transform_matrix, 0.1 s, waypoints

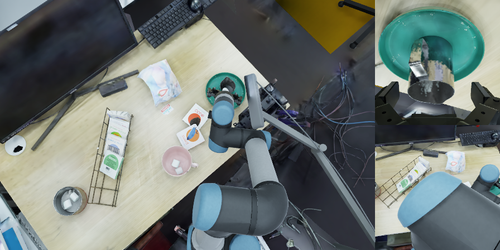R 450 -430 108, 27 -50 -82, 89 45 2, 85. Camera 284 3 1372, 14 -17 -98, -74 -67 1
matrix: -0.359 0.894 0.269 0.450 0.738 0.448 -0.505 -0.430 -0.572 0.017 -0.820 0.108; gripper: 0.085

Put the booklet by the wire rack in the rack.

matrix: -0.335 0.907 0.255 0.451 0.756 0.420 -0.502 -0.421 -0.562 0.025 -0.827 0.120
